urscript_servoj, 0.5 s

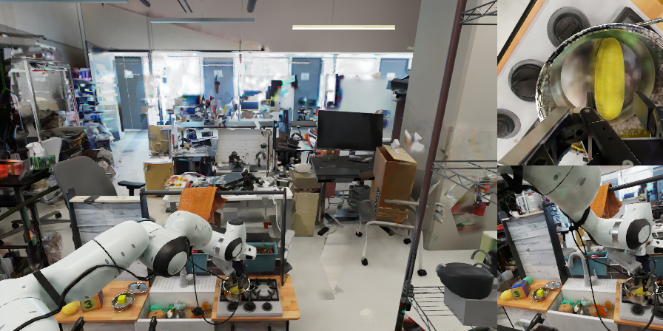R joints -37 73 9 -59 -9 136 20, 661 -396 189, 7 0 -100, 75 66 5, 44. Camera -423 -478 1099, 96 2 -28, 3 -100 0
servoj([-0.6464, 1.2784, 0.1552, -1.0251, -0.1606, 2.3743, 0.3541])
rq_move(129)

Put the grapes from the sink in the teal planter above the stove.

servoj([-0.7163, 0.9332, 0.2469, -1.4960, -0.1360, 2.4645, 0.3023])
rq_move(128)
